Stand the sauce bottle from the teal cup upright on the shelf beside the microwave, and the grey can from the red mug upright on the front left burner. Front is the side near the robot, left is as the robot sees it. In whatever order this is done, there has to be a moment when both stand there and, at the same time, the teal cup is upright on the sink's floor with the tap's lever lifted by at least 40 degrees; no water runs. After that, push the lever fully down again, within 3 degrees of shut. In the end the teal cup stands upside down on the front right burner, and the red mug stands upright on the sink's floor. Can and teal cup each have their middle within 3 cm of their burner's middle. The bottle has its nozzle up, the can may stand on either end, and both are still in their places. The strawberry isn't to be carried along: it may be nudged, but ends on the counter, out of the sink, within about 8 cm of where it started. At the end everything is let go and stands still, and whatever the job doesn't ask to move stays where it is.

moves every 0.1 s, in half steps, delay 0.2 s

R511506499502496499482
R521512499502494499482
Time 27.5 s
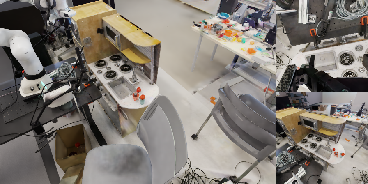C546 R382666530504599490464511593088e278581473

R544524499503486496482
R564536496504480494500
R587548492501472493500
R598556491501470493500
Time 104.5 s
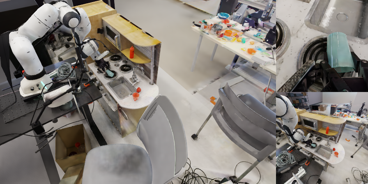C546 R430773573556573460442500418046e380622542

R496500497
R496500497
R496500497
R496500497
R496500497
R496500497
R496500497
R496500497
R496500497
R496500497
R496500497501498502532
R496500497501498502532
R496500497501498502532
R498498496500498500527
R504494500499498498515
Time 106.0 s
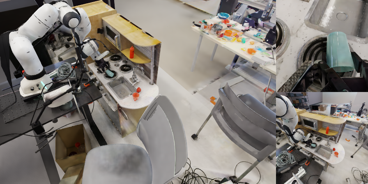C546 R429773573555574461442500418063e380622542

R509492505
R509490505
R509490505
R509490505
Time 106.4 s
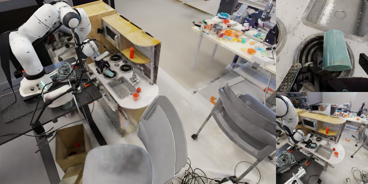C546 R428774572555574461442499418078e381621542

R509490505
R509492505
R506494504
R503496501
R500498500504500505500
R500498500508500512500
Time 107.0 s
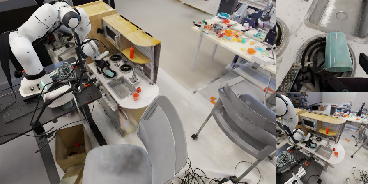C546 R429773573556574461443500418078e381621541

R500498500520500528500
R498496496529502542500
R495494489537504555500
R490490483542506564500
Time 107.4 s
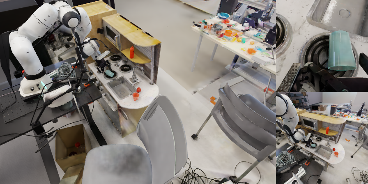C546 R430773575550580467445501417078e383620536

R485488487545506567500
R483490493545506567500
R479494499547506566500
R477500507548506568500
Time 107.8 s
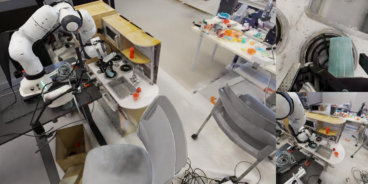C546 R431772573521596485444499417078e390618519

R476510516551506569500
R480518523553506570500
R486524527552508568500
R496524533551510566500
